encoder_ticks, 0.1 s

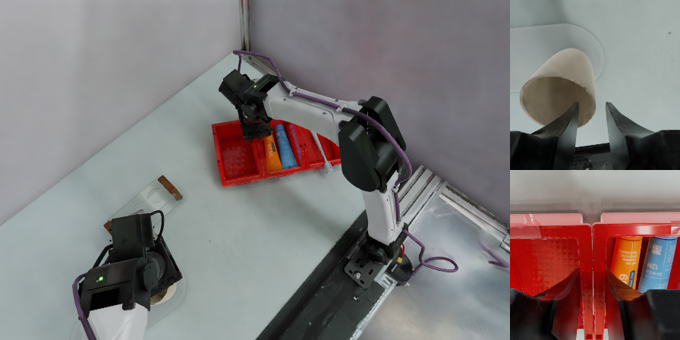R joints 1 121 99 -51 13 34, 449 -311 63, 29 -22 -93, -56 -83 2, 23. L joints -35 110 94 -62 -7 -18, 322 103 119, 26 -2 -96, -26 -96 -5, 29. Camera 153 -18 764, 29 -28 -91, -72 -70 -1
2064,3427,3170,1471,2199,2433,23,1655,3294,3119,1343,1965,1847,29

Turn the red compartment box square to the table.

2079,3363,3127,1500,2138,2256,0,1607,3159,3016,1390,1904,1809,30
